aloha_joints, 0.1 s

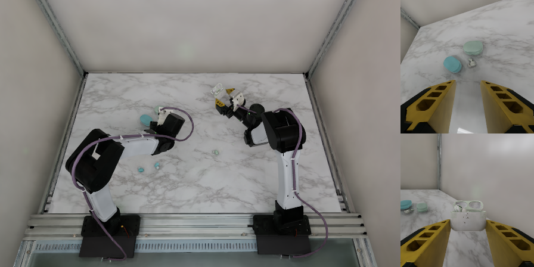R joints 13 133 57 81 -30 -9, 511 -108 117, 74 67 8, 65 -73 20, 58. L joints -36 102 52 -2 -41 -19, 389 154 70, 75 25 -61, 8 -95 -29, 40. Camera -164 1 956, 50 -1 -86, -1 -100 1
[-0.623, 1.787, 0.905, -0.031, -0.717, -0.326, 0.43, 0.231, 2.319, 1.000, 1.409, -0.529, -0.162, 0.62]

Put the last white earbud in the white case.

[-0.651, 1.945, 1.043, -0.140, -0.902, -0.677, 0.44, 0.231, 2.319, 1.000, 1.409, -0.529, -0.162, 0.50]
